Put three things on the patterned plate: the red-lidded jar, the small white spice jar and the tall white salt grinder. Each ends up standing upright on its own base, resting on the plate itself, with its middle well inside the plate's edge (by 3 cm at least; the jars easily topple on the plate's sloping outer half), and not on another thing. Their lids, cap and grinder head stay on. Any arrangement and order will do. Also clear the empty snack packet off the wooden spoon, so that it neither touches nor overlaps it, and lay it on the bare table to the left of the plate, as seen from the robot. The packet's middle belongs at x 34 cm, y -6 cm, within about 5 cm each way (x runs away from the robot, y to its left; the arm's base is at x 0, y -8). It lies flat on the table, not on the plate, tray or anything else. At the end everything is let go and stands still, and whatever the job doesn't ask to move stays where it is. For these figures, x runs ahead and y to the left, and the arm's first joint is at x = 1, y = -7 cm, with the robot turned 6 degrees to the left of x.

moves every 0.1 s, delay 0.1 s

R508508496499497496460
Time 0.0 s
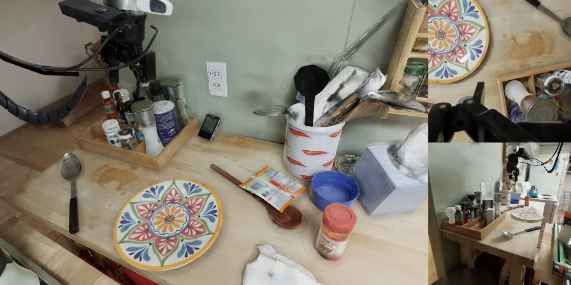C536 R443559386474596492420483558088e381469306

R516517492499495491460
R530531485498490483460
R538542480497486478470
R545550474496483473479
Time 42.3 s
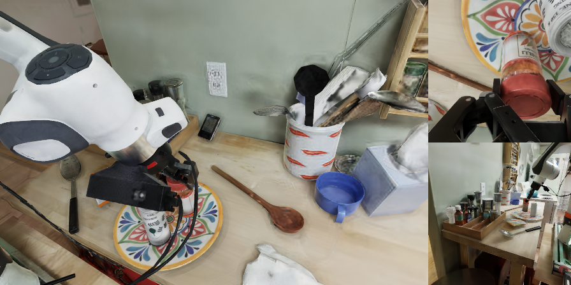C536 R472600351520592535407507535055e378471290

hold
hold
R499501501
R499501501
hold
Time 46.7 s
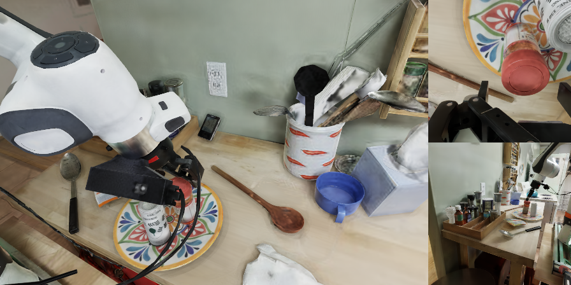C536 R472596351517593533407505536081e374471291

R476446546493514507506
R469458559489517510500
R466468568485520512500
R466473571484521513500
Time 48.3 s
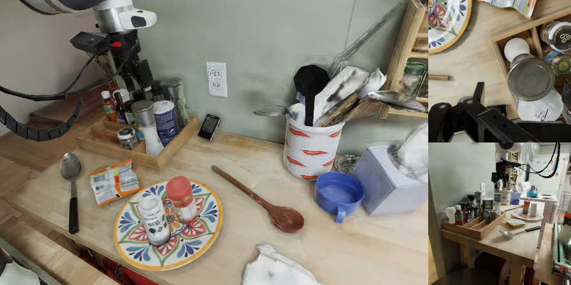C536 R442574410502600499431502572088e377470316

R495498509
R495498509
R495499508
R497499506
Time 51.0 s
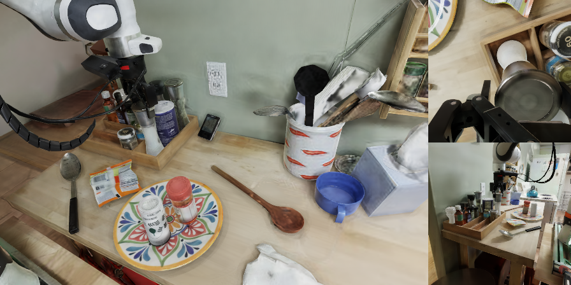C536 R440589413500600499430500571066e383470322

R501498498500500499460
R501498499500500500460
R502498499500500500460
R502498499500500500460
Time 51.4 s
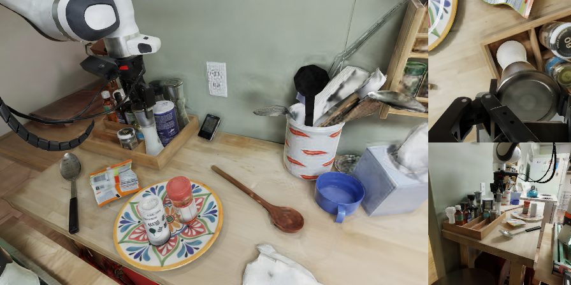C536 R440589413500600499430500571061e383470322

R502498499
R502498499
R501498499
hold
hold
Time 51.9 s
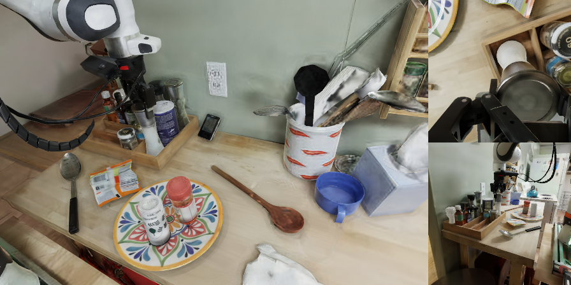C536 R440589413500600499430501571061e383470322

hold
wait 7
R500488500
R500475500
R501456501
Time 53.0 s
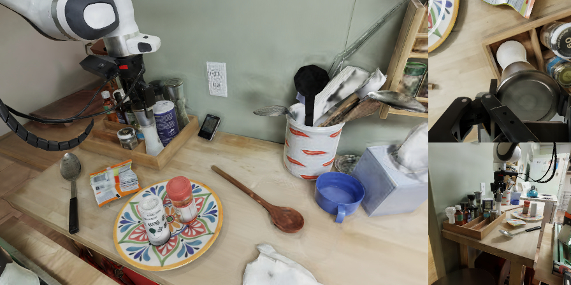C536 R440587412500600499430501571061e381470320

R501441503
R502433500
R502432496
R508457473502501502490
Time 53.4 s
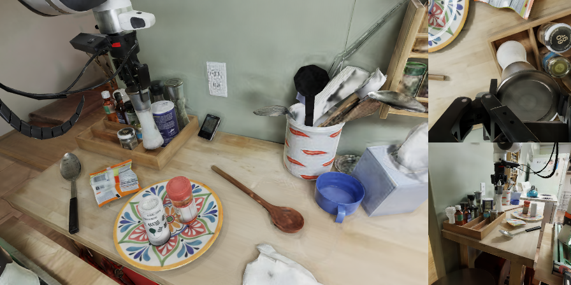C536 R440572411502600498430503571061e377470316

R513482452503501503490
R517505434504501504490
R517519424504500505490
R515523421505500504490
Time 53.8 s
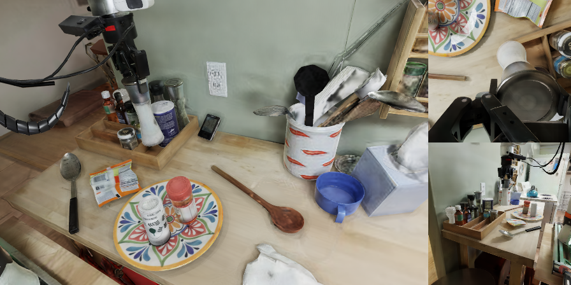C536 R446565397501600497430503571061e371470308

R514522424506500503490
R512524432507500502490
R512526438507500501490
R511530448506500500490
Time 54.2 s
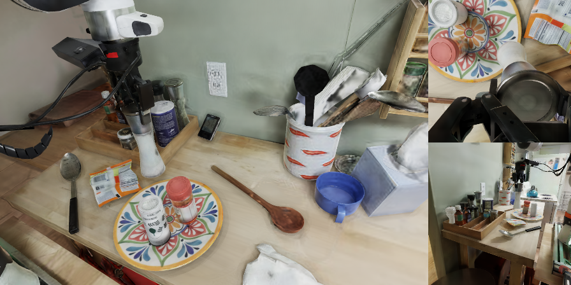C536 R451571373497600499430499572061e364471300

R512533455504500499490
R510530467503499498490
R509525477503499498490
R507515489503499498490
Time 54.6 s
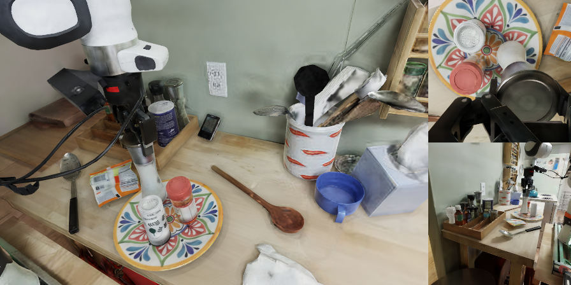C536 R453581358495600501431496572061e361472297

R507507497502500498490
R507502501502500497490
R507500502502500497490
R506500502502500498490
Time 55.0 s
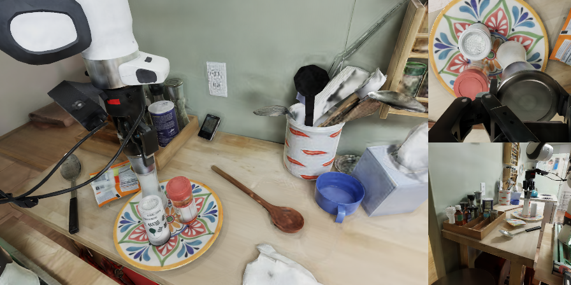C536 R453583356496600502430496571061e361472296

R506500502
R505500502
R503500502
R501500502
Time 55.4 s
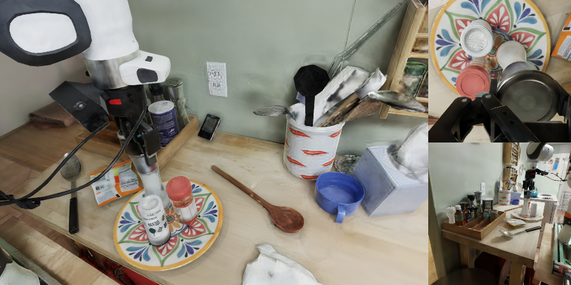C536 R455583356497600503430496572061e361472296

R500501502
R499501502
R499501502
R499500502
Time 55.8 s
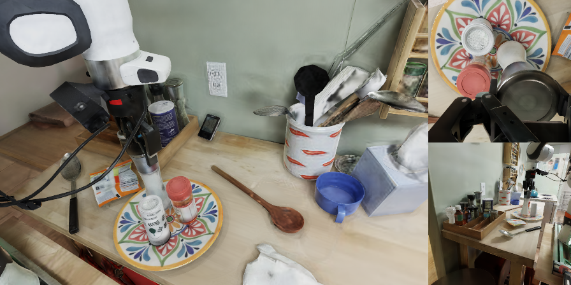C536 R455583356497600503430496571061e361472296

hold
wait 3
R499506502
R496513504
R496515504
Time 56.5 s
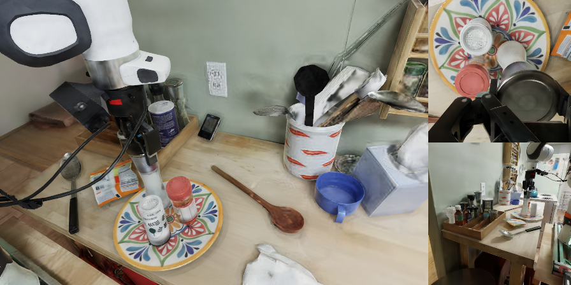C536 R454584356498600504430496571061e362472296

R497515503
R499512502
R500508502
R500505502
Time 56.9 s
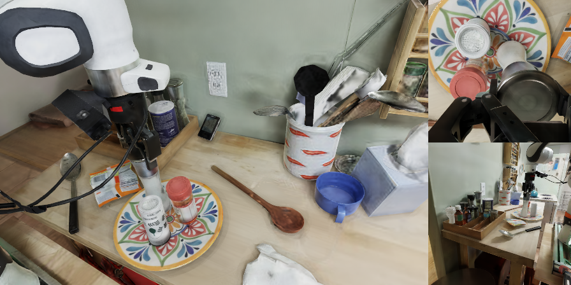C536 R454587357497600503429496571061e363471297

R500503502
R500502502500501500525
R500502502500501500525
R499502501500501501525
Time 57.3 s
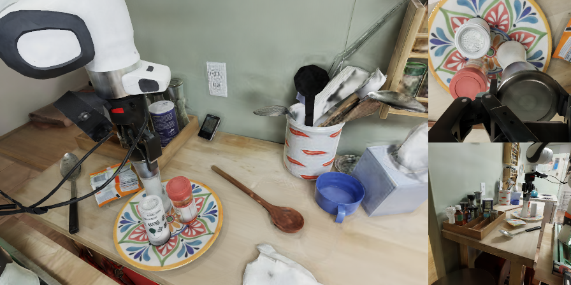C536 R454588357498600503429496571067e363471297

R499502501500501501519
R498502501500501501511
R498502501
R498502500
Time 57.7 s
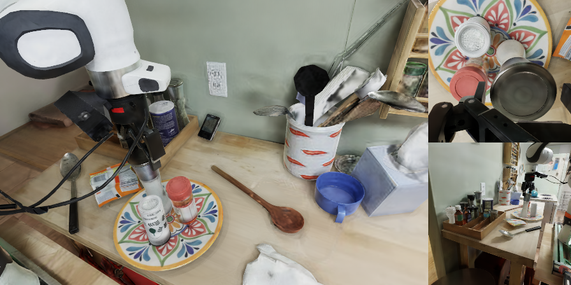C536 R454588357498600504430496571086e363471297

R498502500
R498502500
R499502500
hold
hold
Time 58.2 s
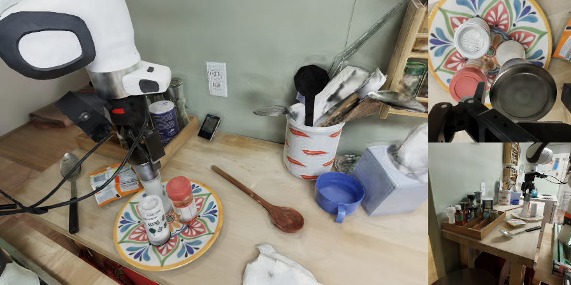C536 R454588357498600503430496571086e364471297

hold
hold
hold
hold
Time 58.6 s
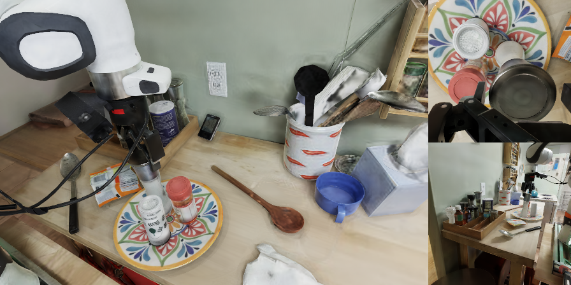C536 R454588357497600503430496571086e364471297

hold
R500487500
R500475500
R500458500
R499445499
R498446498
R497453497
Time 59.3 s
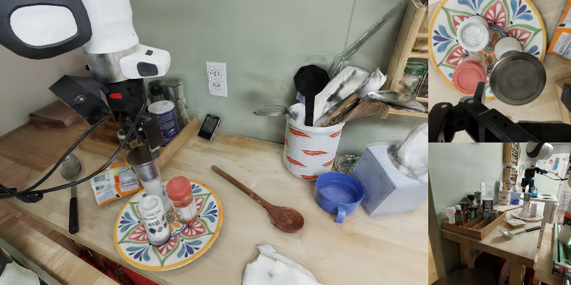C536 R454579358497600504430495571086e361472295

R496470497
R497484496
R497493496
R497497497
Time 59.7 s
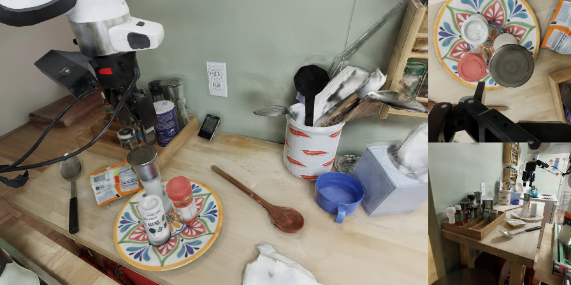C536 R454570358498600505430495571086e357474292

R498497497
R498497497
R499496497
R500496498
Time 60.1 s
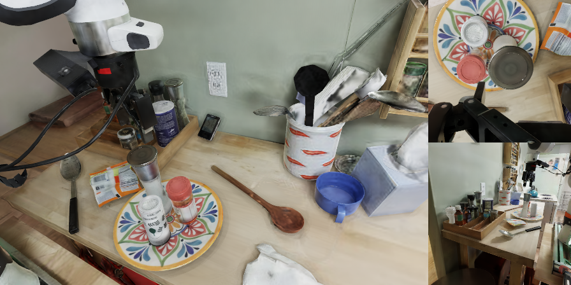C536 R454570358497600505430495571086e357474292

R500497498
R501499498
R501500497
R501500497
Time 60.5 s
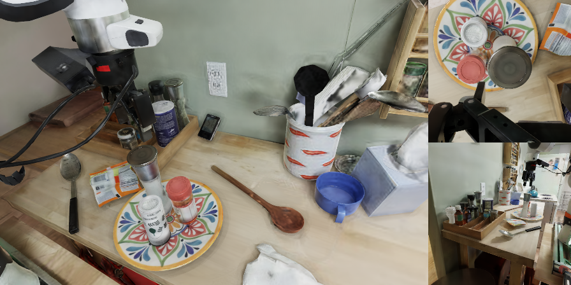C536 R453569358497600504430495571086e357474292

R501501497
R501501498
hold
hold
hold
